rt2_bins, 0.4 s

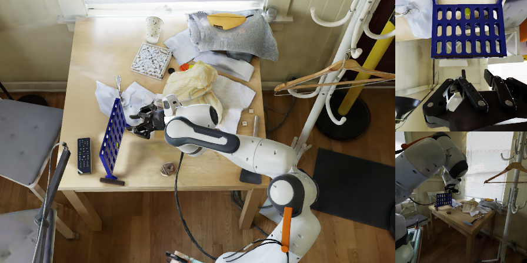R 397 600 306, -20 87 -45, -98 -22 1, 46. Camera -254 72 1835, 42 17 -89, 38 -93 0

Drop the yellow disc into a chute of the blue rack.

1 128 128 128 128 128 128 122
